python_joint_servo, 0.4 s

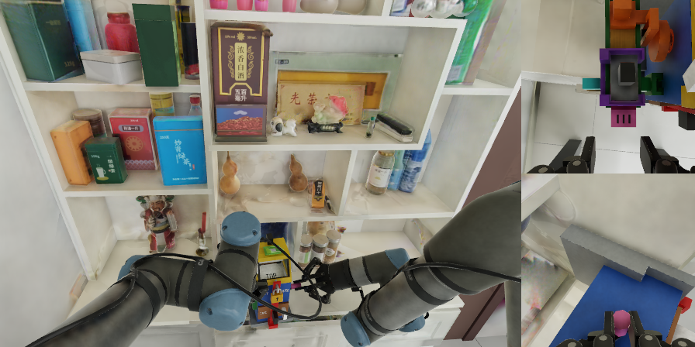R joints -69 -115 -137 26 130 108, 465 -82 98, 25 78 -58, -86 -9 -50, 16. L joints -103 -77 -129 -55 93 -19, 363 102 164, 19 0 -98, 11 -99 2, 42. Camera -95 108 817, 86 -9 -50, -8 -100 3
right.servo_j([-1.198, -2.008, -2.391, 0.447, 2.268, 1.884])
right.gripper.move(0.016)
left.servo_j([-1.791, -1.342, -2.254, -0.959, 1.623, -0.329])
left.gripper.move(0.042)

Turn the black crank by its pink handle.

right.servo_j([-1.204, -2.030, -2.367, 0.439, 2.271, 1.878])
right.gripper.move(0.000)
